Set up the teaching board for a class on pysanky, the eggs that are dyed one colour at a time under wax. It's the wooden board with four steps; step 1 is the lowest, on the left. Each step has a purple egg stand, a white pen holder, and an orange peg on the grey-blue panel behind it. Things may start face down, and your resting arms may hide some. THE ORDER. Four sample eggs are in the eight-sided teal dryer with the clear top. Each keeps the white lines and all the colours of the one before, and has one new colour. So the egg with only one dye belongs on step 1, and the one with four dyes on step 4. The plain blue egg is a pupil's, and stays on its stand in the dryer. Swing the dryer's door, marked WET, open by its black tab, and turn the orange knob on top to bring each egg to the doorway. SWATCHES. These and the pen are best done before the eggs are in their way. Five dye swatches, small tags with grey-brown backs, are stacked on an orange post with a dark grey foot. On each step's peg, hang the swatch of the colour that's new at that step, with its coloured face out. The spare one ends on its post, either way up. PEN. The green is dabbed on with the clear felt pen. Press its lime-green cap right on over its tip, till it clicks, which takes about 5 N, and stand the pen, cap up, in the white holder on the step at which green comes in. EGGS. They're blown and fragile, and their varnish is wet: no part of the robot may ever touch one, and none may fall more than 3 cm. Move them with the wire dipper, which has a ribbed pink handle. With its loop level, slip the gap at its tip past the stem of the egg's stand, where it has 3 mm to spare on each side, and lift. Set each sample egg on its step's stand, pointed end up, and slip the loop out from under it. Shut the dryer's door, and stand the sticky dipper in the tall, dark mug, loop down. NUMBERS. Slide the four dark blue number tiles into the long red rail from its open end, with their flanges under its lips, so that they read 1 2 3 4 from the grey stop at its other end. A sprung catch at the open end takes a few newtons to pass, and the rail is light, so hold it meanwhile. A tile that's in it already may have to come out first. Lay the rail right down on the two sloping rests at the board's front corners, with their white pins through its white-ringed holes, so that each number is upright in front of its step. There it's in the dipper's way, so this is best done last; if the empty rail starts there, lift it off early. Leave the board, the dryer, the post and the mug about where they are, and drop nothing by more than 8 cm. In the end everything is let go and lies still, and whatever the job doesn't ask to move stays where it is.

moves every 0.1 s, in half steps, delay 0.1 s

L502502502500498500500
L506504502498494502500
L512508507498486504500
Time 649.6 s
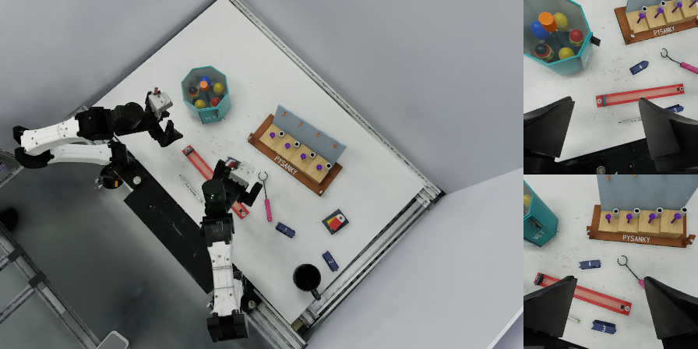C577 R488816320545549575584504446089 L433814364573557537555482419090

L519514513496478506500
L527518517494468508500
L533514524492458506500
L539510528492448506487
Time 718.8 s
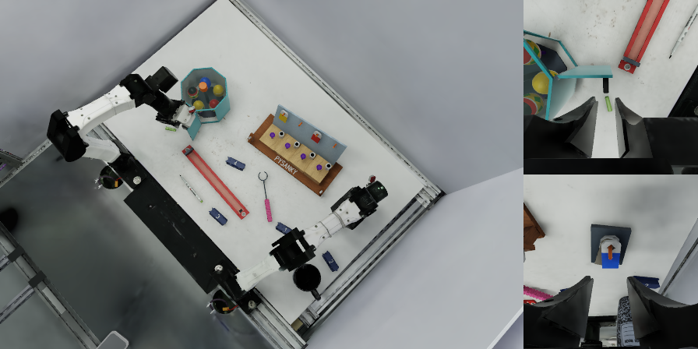C577 R569858289506600500567496426045 L433842373549584475459497409025

R484506491497500510500
R490502497
R494500502
R498500504
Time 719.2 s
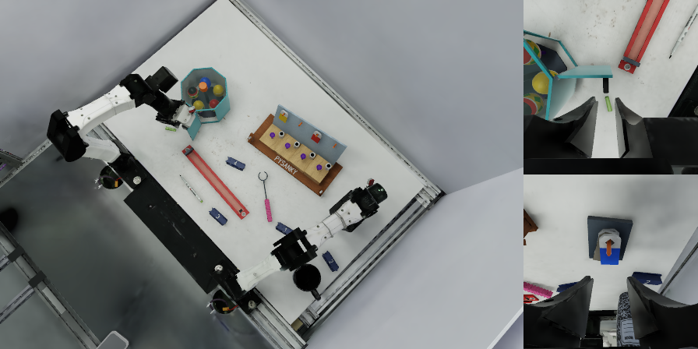C577 R567859287501600497566497425045 L433842373549584475459497409025

R500500504
hold
hold
hold
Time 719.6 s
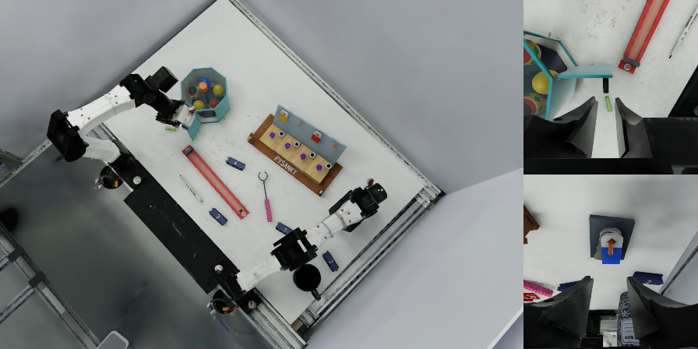C577 R567859287500600498566498425045 L433842373549584475459497409025

R502502502
R502504502
R504512502
R504518502502502498500
R504530502
R504540500
R506530502
R510526503502502494500
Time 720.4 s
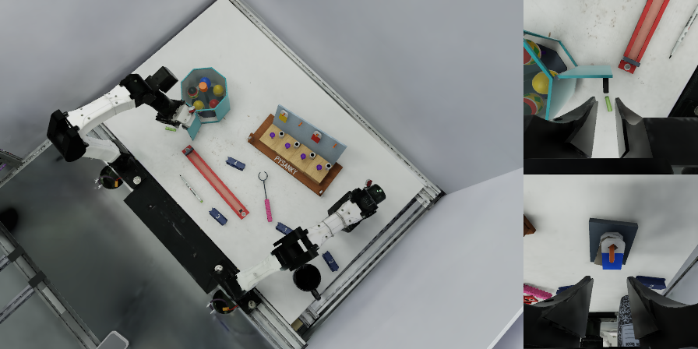C577 R566863287499600497567499425045 L433842373549584475459497409025

R510524503502502494500
R508526500
R508518500502502496500
R510516501502504494500
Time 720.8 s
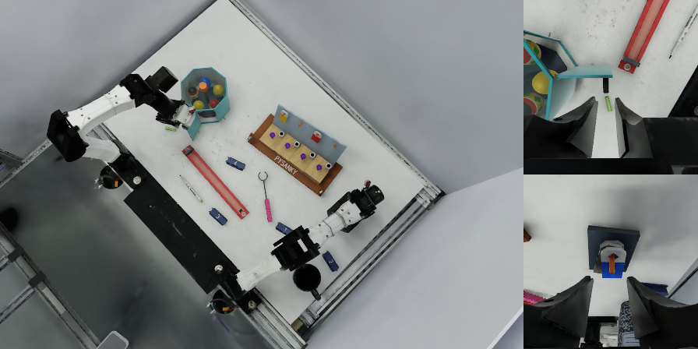C577 R567867287500600498567499425045 L433842373549584475459497409025

R508518500
R506520498
R508514498
R508512498
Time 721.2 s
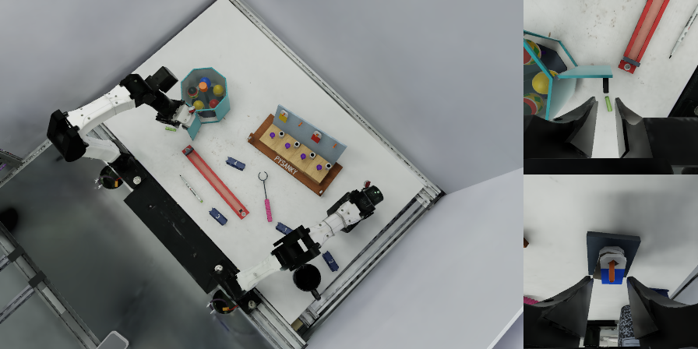C577 R567869287500600498567499425045 L433842373549584475459497409025

R506508498
R504508498
R504508498
R504506498
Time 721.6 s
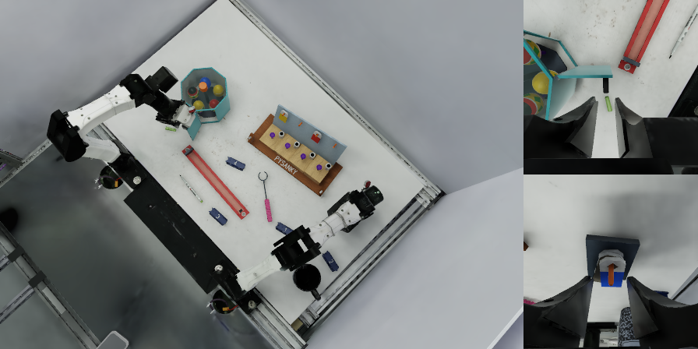C577 R567869287501600499567498425045 L433842373549584475459497409025

R502506496
R502506496
R502504496
hold
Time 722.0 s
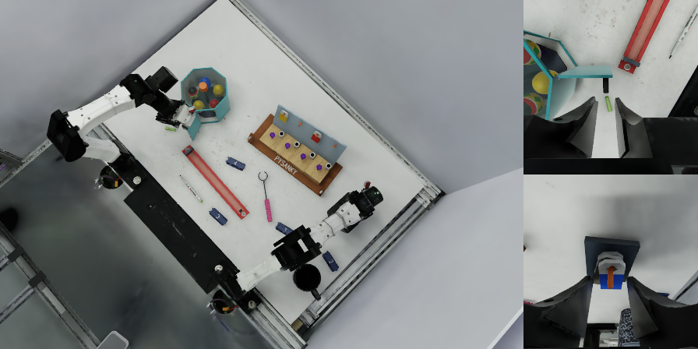C577 R567871287501600499566498425045 L433842373549584475459497409025

R502496500
hold
hold
hold
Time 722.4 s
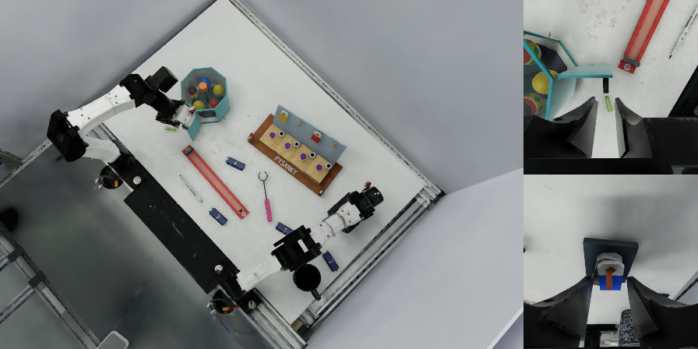C577 R568871287501600499566498425045 L433842373549584475459497409025

hold
hold
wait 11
R500498500500500500460
R500498500500500500460
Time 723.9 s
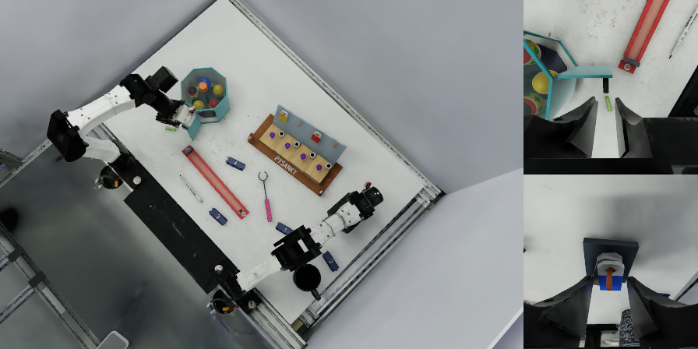C577 R568871287501600499565498424038 L433842373549584475459497409025

R500498500500500500469
R500498500500500500472
R500498500500500500472
R500498500500500500472
R500496500
R500494500
R500490500
R502484502
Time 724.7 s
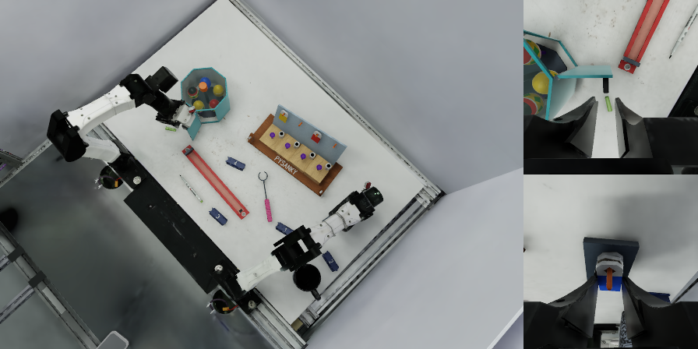C577 R567871287501600499565499424030 L433842373549584475459497409025

R502478502
R504470502
R504462502
R504454502
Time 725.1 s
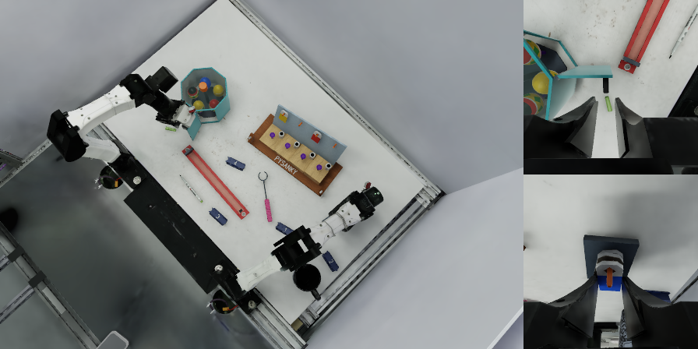C577 R567870287500600498565499424030 L433842373549584475459497409025

R504452502
R504452502
R504454502
R504458502
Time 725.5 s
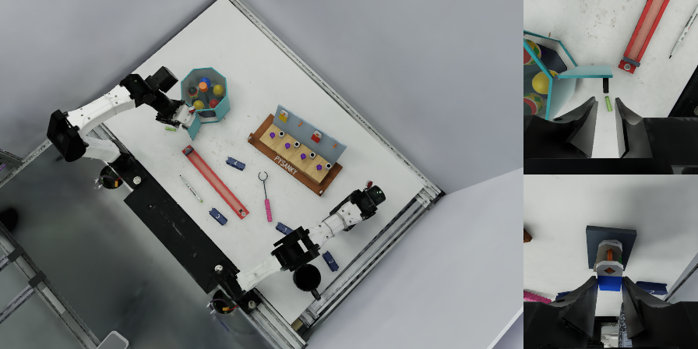C577 R567865287500600498565499424030 L433842373549584475459497409025

R504464504
R504468504
R504476504
R506480504
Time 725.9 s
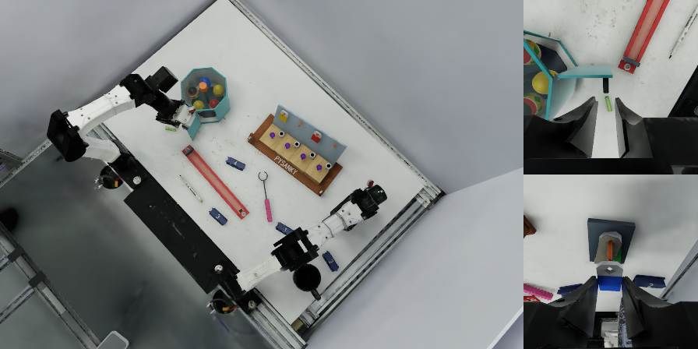C577 R567861286499600498565499424030 L433842373549584475459497409025

R508484504
R508484506504500494490
R510484507504500494490
R510484507504500494490
R510484507504498494490
